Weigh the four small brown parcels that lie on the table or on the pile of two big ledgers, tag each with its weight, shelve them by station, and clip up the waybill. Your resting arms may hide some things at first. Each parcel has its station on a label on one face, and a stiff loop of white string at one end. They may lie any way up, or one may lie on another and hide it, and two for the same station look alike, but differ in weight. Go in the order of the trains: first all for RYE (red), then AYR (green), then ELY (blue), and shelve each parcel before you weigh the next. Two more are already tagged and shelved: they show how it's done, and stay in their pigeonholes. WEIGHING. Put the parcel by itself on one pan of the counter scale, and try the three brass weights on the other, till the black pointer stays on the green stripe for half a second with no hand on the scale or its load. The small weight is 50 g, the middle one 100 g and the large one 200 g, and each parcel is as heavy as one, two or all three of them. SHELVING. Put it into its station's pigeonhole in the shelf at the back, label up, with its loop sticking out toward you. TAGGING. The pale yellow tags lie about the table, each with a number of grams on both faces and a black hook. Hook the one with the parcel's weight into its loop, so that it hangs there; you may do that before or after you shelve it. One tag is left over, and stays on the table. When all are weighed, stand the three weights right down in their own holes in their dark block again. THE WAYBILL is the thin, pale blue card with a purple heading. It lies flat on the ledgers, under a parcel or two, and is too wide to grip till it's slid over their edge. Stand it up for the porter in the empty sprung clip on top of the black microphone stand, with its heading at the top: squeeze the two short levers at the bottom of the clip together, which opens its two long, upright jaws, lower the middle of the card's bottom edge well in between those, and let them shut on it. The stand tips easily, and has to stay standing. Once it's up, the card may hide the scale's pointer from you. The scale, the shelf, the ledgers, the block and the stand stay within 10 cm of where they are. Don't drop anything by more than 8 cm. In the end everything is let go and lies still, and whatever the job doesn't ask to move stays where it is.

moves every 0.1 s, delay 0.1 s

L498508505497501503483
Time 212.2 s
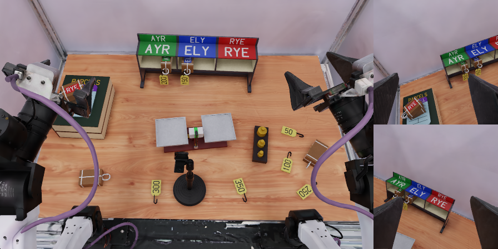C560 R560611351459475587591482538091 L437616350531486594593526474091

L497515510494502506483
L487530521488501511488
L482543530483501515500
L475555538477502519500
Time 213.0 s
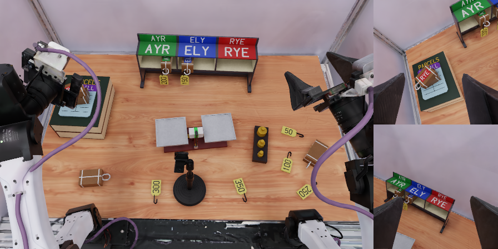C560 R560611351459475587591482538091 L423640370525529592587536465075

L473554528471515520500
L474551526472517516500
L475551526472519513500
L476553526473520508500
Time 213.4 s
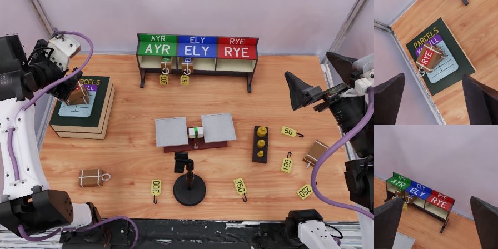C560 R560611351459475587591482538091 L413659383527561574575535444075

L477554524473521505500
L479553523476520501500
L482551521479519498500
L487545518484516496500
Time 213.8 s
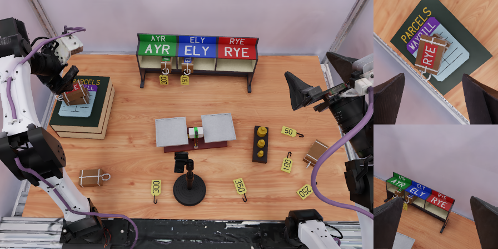C560 R560611351459475587591482538091 L403679395534581548562520424075

L491539517489514495500
L499525508494510495500
L505513501498506496500
L508500495500503496500
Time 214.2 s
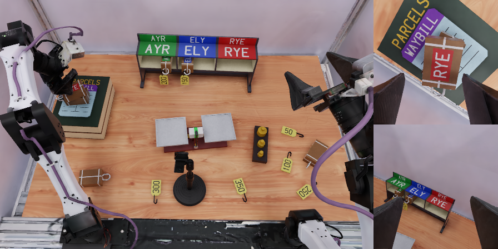C560 R560611351459475587591482538091 L398694403539586533553508416075

L508494495502502496500
L507489497503502497500
L507487498504502497500
L507486498504501497500
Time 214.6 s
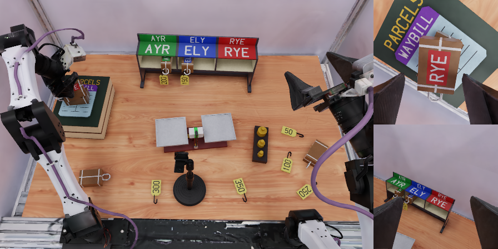C560 R560611351459475587591482538091 L399697402540586530552505415075

L507486498504501497500
L506486498504501497500
L505487499504501498500
L503491499
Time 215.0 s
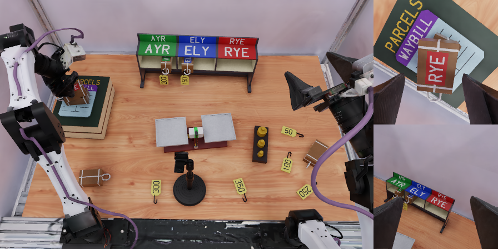C560 R560611351459475587591482538091 L400695402542585532552507415075

L501497499
L500502499
L499504499
L498504499
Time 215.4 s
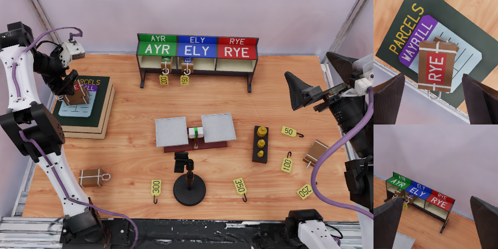C560 R560611351459475587591482538091 L401692402543584534551508414075

L498503500
L499503500
L499503500
L500503500
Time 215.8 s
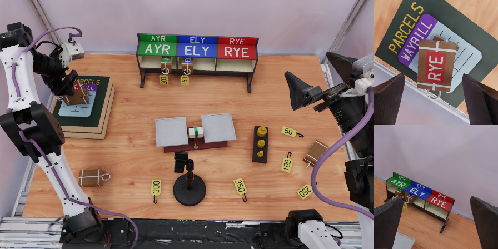C560 R560611351459475588591482538091 L401693401543584533551508415075

L500503500
L500503500
L501510500494500498500
L504517499489500497500
L503523503489500497500
L504528506490501497500
L504524501492500498500
L505517500496500499500
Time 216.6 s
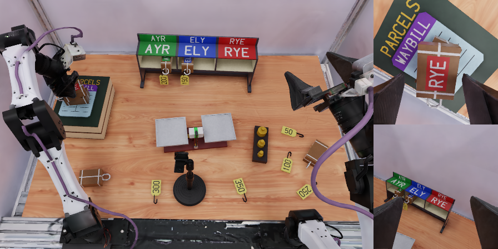C560 R560611351459475588591482538091 L400699403546585527551500414075

L505509499
L505506500
L503495503
L503493504
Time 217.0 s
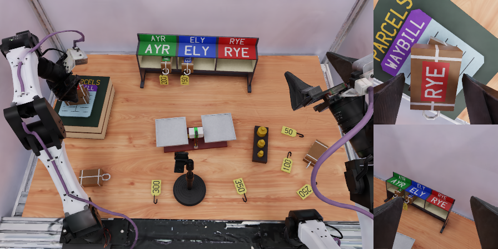C560 R560611351459475588591482538091 L400704402547585523551495414075

L504493503
L504493503
L504494502501500501465
L503494502501500501465
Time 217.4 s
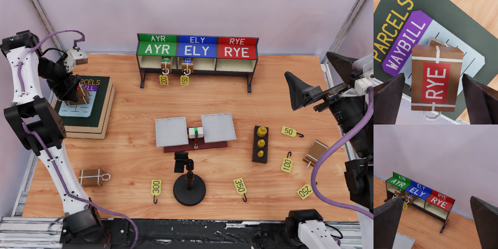C560 R560611351459475588591482538091 L401704402547585523551495414070

L500494502501500501475
L498494501502500501487
L498495501501500501486
L499499498500500501486
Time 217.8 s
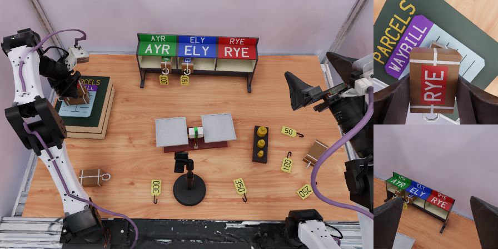C560 R560611351459475588591482538091 L402703403547585524551496414054

L499499499
L499499498
L499489499504500502490
L499480499508500503490
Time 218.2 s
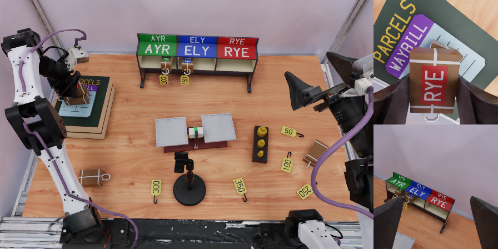C560 R560611351459475588591482538091 L401703403546585524551497414054

L500471500512500504490
L500468501514500505490
L498480504511500504490
L498495505506500502490
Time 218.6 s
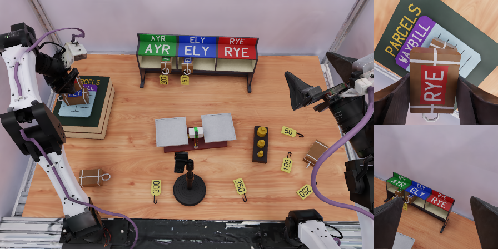C560 R560611351459475588591482538091 L402693402542584534551508414054

L498507506
L498514506
L498513505
L498513505
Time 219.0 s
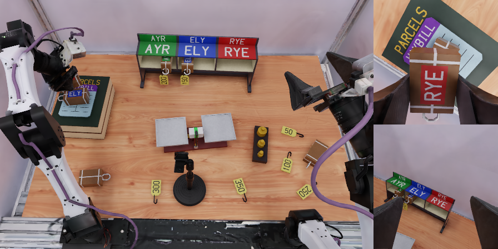C560 R560611351459475588591482538091 L402690402541583537551513415054

L504507505500493500490
L510500506501486500490
L525489501502475499490
L537470498506468500490
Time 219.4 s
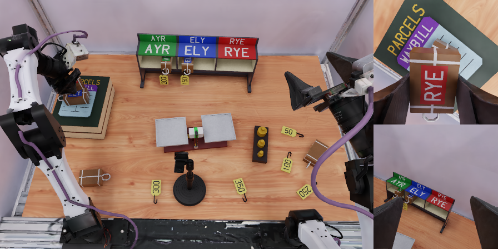C560 R560611351459475588591482538091 L403695402539584536557509418054

L549462491508458499490
L555463488508451498490
L554477486506446496490
L550490486504443495490
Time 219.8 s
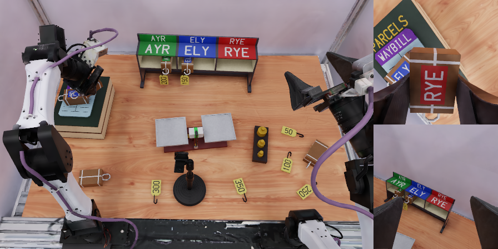C560 R560611351459475588591482538091 L422688395525584548579511440054

L545501487503441495490
L541505486503440496490
L539506485504441497490
L538506484505441498490
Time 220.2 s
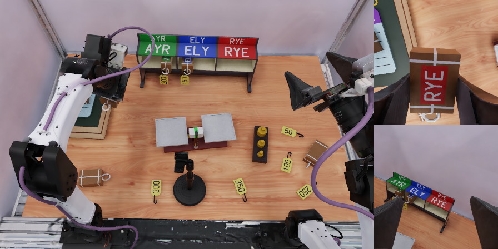C560 R560611351459475588591482538091 L442690387504585552598507481054

L536509482505441498490
L535516480503441499490
L535520482502442500490
L535520483502443501490
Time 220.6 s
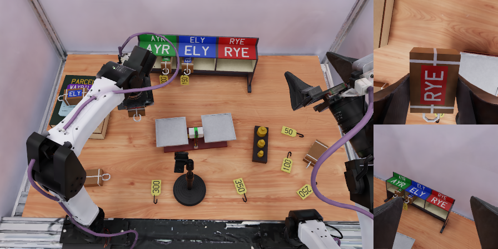C560 R560611351459475588591482538091 L459694380483585549596504528054

L534521484503444501490
L533523485504446502490
L527526489504452502490
L522528493504459503490
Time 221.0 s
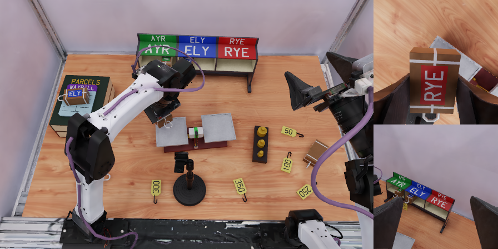C560 R560611351459475588591482538091 L476702375466587535573500568054

L507525497504472504490
L497521499503483505490
L491511499502491506490
L490506498501496506490
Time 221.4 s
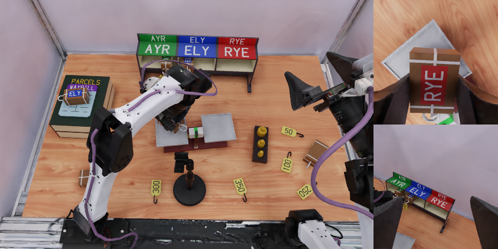C560 R560611351459475588591482538091 L483710374460587528552497585054

L491503499500498506490
L490503499500500507490
L490503499499500507490
L490503499499500507490
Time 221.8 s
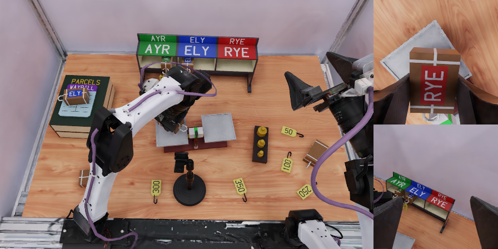C560 R560611351459475588591482538091 L483711374459587527550496587054

L491503499499500507490
L491503499499500506490
L493501499499501505490
L496499499
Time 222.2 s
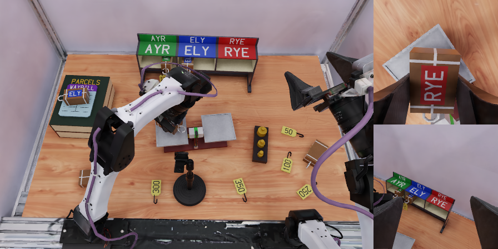C560 R560611351459475588591482538091 L481712374456586526550499587054

L498498500
hold
hold
L502499500
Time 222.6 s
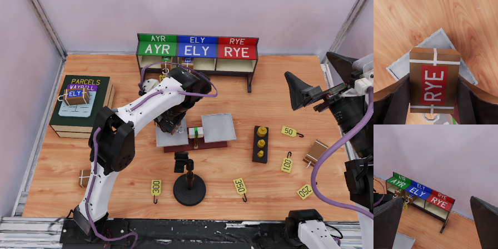C560 R560611351459475588591482538091 L480712374454585526550500587054

L502499501
L502499501
L502499501
L502499501
L502499501
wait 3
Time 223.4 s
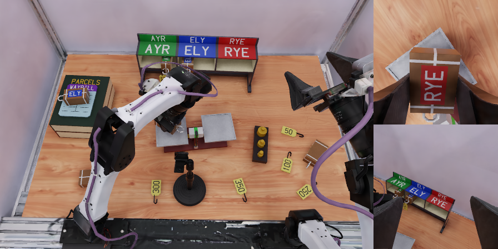C560 R560611351459475588591482538091 L480712374454585527550500587054

hold
R501512502497500499460 L505510499502498498490
R501524504494501498460 L509519499504496496490
R502546506488501497460 L509525498504495496490
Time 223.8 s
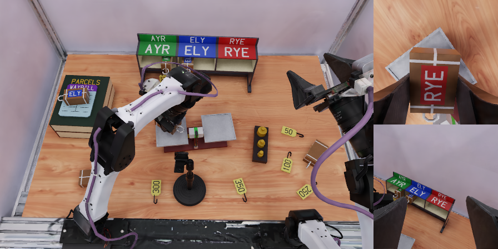C560 R560612351458476588591483538066 L481712374454585527550500586054

R504561506484502495473 L505526497504495497490
R506575507479504494477 L503520500503495497490
R507583508475504492489 L502517500503496497490
R508586508472505491500 L501514500502497498490
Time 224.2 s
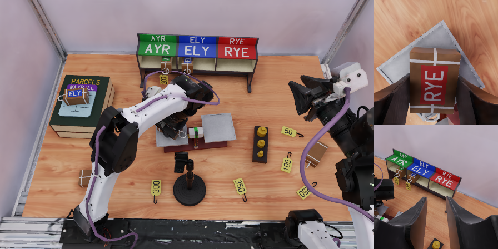C560 R560631354459494591591486540026 L482719373454584527549498587054

R510586507470506490500 L499515498
R510588509469506490500 L498511498
R508589509468505490500 L498509498
R507590509467505489500 L499505498
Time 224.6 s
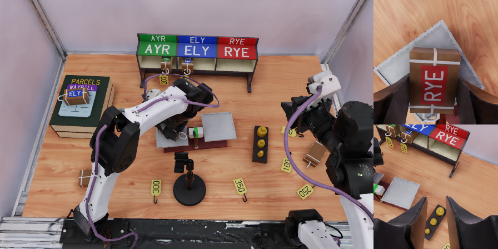C560 R563656357464524590592491539026 L482722373454585528548497588054

R506586509468505489500 L499504498
R506583509469504489500 L499504498500498499521
R506582509470504490500 L499504498500498499521
R506580509471504490500 L499503498500498499519
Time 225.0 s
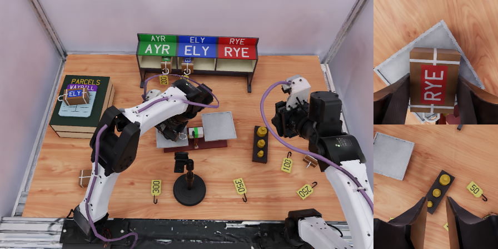C560 R564685362471558576593497537026 L482722373454585528548497588063

R504578509473503491500 L499502498
R501571509476502492500 L500491494499499500500
R500562510481502493500 L501482490497500502500
R498543509489501496500 L503466491497507500500
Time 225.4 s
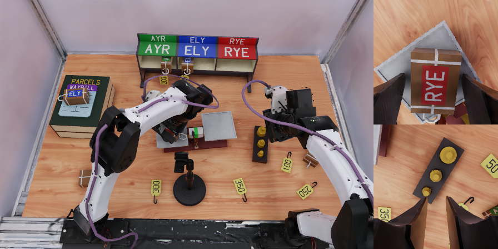C560 R565711363480583553594501535026 L482723373454584527547497588073

R497530508495500498500 L505450494497515498500
R497514506 L490443498499527496500
R497505506 L474437499500537496500
R497500505 L459443497501537498500
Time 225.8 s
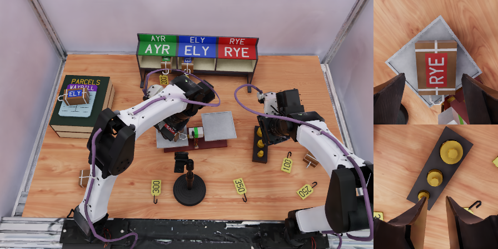C560 R566721364482588544594502534026 L482713371458585532558498581073

R497499504 L452454499502534500500
R498500502 L461472500501525502500
R498500502 L472485499499518503500
R498500501 L489491502499512502500
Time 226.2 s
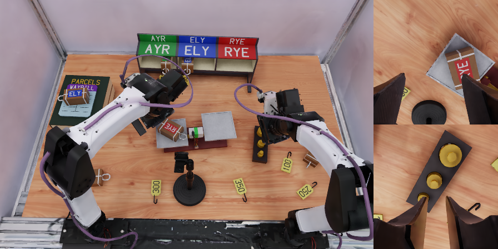C560 R565721365482587545594501535026 L467699367468585543578497563073

L497495504499508500500
L500495504500505499500
L500495504501503498500
L500495504501502498500
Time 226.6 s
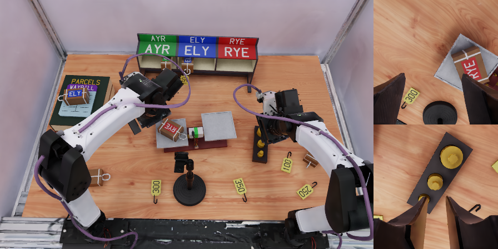C560 R565721365482587546594501535026 L465699367469585543582500558073

L500495504
L500495504
L500495503
L501496502
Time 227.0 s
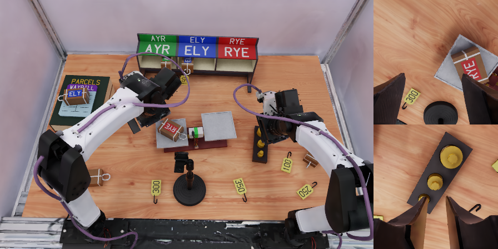C560 R565721365482587546594501534026 L465698368471585544583500556073

L501497501
hold
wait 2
R497509507502501500500
R494518515504501500500
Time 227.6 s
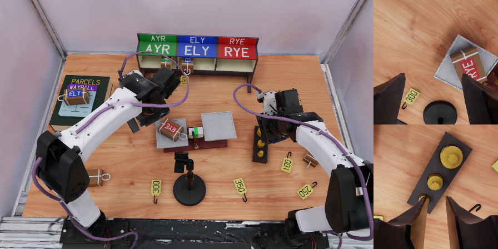C560 R565721366482587546594501534026 L465698368472585544583498556073

R494525512501501500500
R495527508499500499500
R498517505
R499507505
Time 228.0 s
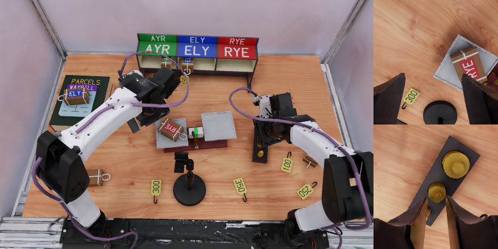C560 R563729367483588545594501534026 L465698368472585544583498556073

R499500505
R500499504
R500500503
R500500502
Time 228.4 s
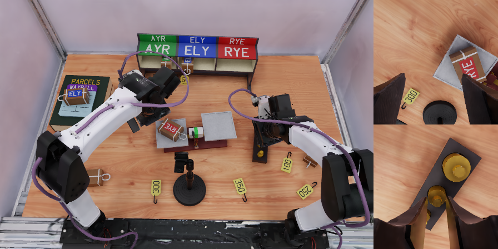C560 R563730367483587546594501534026 L465697368472585545583498556073

R500500502500500500473
R500501501500500500473
R500501501500500500484
R500501501500500500488
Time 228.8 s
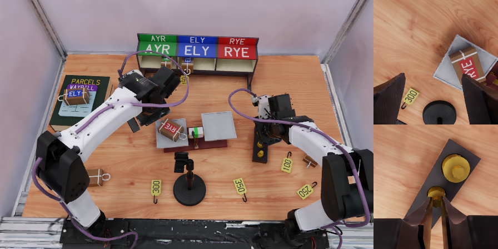C560 R563730368483587546594500534012 L465697368472585545583498556073

R500501501500500500488
R500501501500500500488
R499492503
R499484506501500501490
R499477505
R499470503500500500490
R499473502
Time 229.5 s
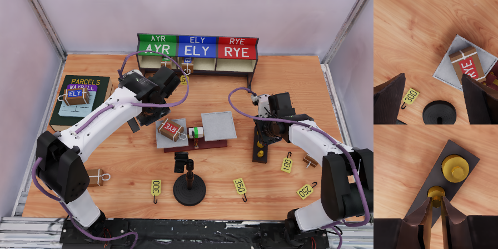C560 R563728368483588545594501534012 L465697368472585545583498556073

R499477502
R497476496499501500490
R494472492498502500490
R484458494498502499490
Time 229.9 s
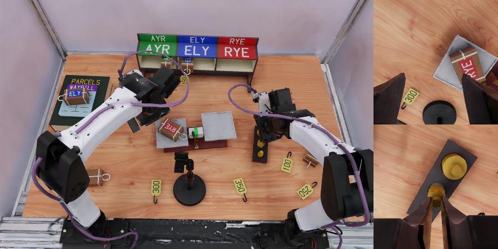C560 R563725368484589543594501534012 L465697368472585545583498556073

R477448496
R465438499500503499490
R459436500500504499490
R449442502500504499490
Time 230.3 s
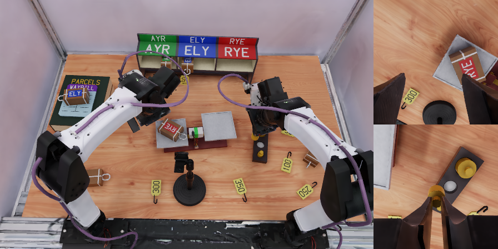C560 R553712369484589543594500535012 L465697368472585545583498556073

R444454502499504499490
R439473503499504499490
R437482505500504500490
R447497506502504501490
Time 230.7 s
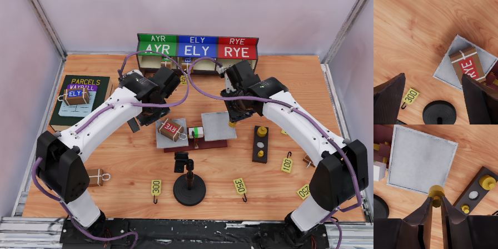C560 R531700373482588545593500537012 L465697368472585545583498556073

R457506507503503502490
R481513502502504501490
R494512502503503500490
R501505503503503500490
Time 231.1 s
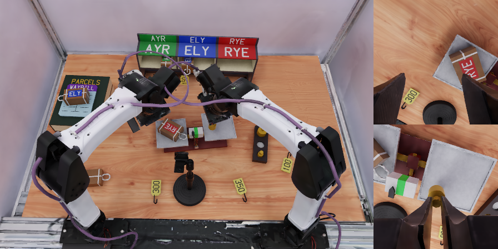C560 R518705373482588543593501537012 L465697368472585545583498556073

R504500502503502500490
R502494503503502501490
R501494502503501501490
R502494501
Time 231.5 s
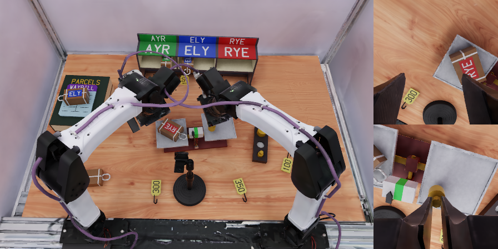C560 R518707373482588544593501536012 L465697368472585545583498556073

R503494501
R503494501
R502493500
R502493500
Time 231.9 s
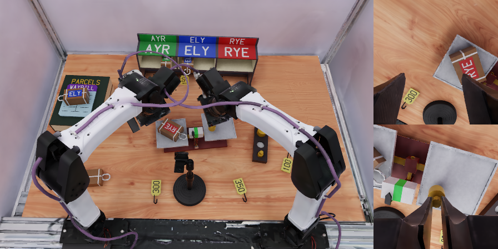C560 R518708373483588544593500536012 L465697368472585545583498556073

R501493500
R501493500
R500493500
R500496500
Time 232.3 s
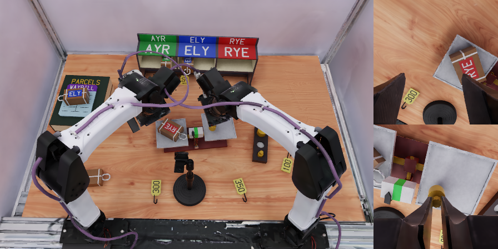C560 R519707373483588545594500535012 L465697368472585545583498556073

hold
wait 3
R499508501
R497515501498500499490
R498519500
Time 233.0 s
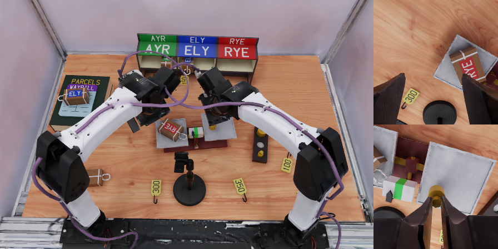C560 R519706373482587546594500535012 L465697368472585545583498556073

R499521499497500498490
R499519499497500498490
R499515500497500498490
R498513501
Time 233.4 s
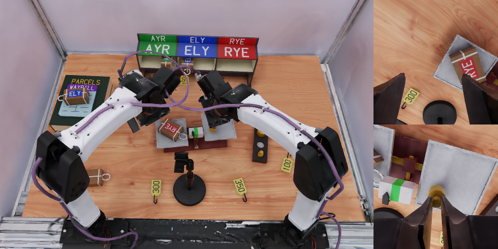C560 R519708373483587545594500535012 L465697368472585545583498556073

R498513501
R498513500498500499514
R498513500498500499514
R499512500498500498513
R500510499498499498500
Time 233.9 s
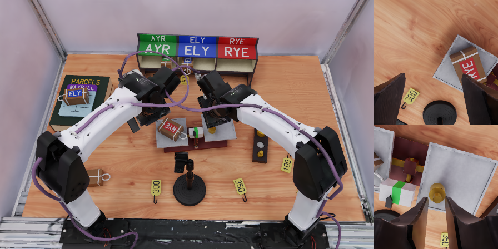C560 R518709374483587546594501535024 L465697368472585545583498556073

R501508498
R501503498
R500500498
R503489493498500499500
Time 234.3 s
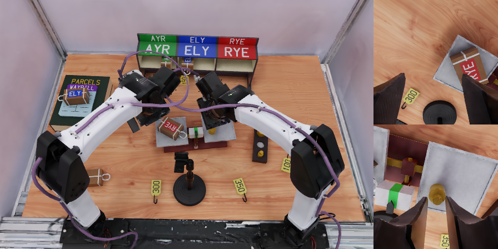C560 R518712373484588544594500535025 L465697368472585545583498556073

R507479488497500498500
R504469491498500499500
R500459497501500501500
R498462501503500502500
R500473499
